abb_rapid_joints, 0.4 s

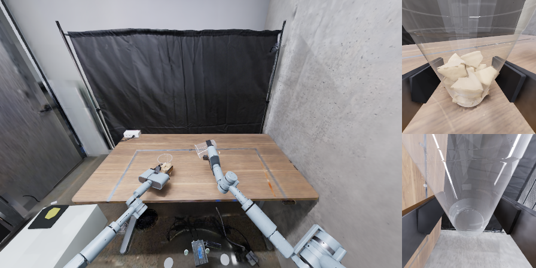R joints 142 -91 -131 -65 -42 31 -35, 772 -61 222, 99 16 2, -5 20 98, 73. L joints -105 -89 115 -77 30 8 -35, 743 225 66, 92 -33 -21, -33 -94 0, 74. Base. Camera 69 2 749, 85 -1 -52, 0 -100 2
T_ROB_R: MoveAbsJ [142.3,-91.1,-131.0,-65.2,-42.0,31.2,-35.0], vmax, fine, tool0;
T_ROB_R: g_MoveTo 72.9;
T_ROB_L: MoveAbsJ [-104.8,-88.9,115.3,-76.8,29.5,8.3,-35.3], vmax, fine, tool0;
T_ROB_L: g_MoveTo 73.8;
Set_base [0.0,0.0,0.0];

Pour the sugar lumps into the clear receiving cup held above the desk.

T_ROB_R: MoveAbsJ [138.0,-84.1,-125.2,-64.9,-30.3,25.9,-15.0], vmax, fine, tool0;
T_ROB_R: g_MoveTo 70.7;
T_ROB_L: MoveAbsJ [-104.8,-89.1,115.2,-76.8,29.7,8.3,-35.2], vmax, fine, tool0;
T_ROB_L: g_MoveTo 71.0;
